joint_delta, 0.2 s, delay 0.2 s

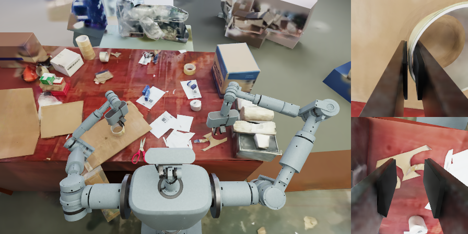R joints 32 56 -10 -102 112 91 -121, 384 -274 223, -1 -1 -100, -13 99 0, 31. L joints -144 -67 136 -100 -52 116 75, 534 339 78, 0 1 -100, -78 62 0, 6. Camera -180 -7 1188, 57 -2 -82, -2 -100 1

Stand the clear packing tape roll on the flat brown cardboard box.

R500500500500500500500499 L511501505502509490504494
